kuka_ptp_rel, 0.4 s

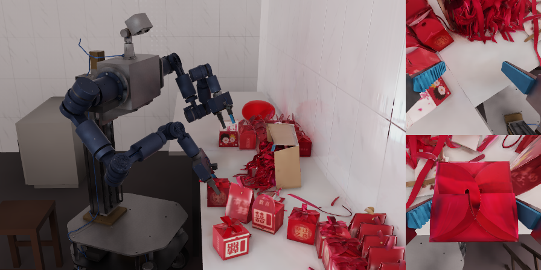R joints 140 -78 21 94 27 -79 -130, 497 -191 77, 50 19 -84, 35 -94 -1, 91. L joints -116 -94 140 -136 -3 136 -41, 405 282 199, 42 -8 -91, -21 -98 -1, 92. Camera 954 -1615 854, -32 88 -34, 94 34 0

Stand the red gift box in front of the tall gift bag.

R: PTP_REL {A1 0.60, A2 0.06, A3 0.35, A4 0.91, A5 0.60, A6 -1.20, A7 0.10}
R: GRIP(92.0)
